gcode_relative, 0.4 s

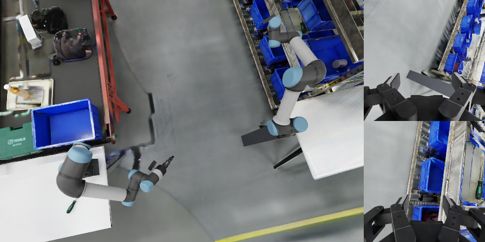R 805 -877 331, 36 -41 -84, 15 -86 49, 56. L -69 134 266, 47 -59 -66, 41 -51 76, 85. Camera -89 52 1650, 21 -4 -98, -19 -98 0

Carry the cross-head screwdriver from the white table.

T1 G91 G1 X0.0 Y0.0 Z0.0 A0.0 B0.0 C0.0 S56.1
T2 G91 G1 X-139.9 Y62.7 Z-29.3 A2.3 B5.1 C-10.4 S85.0
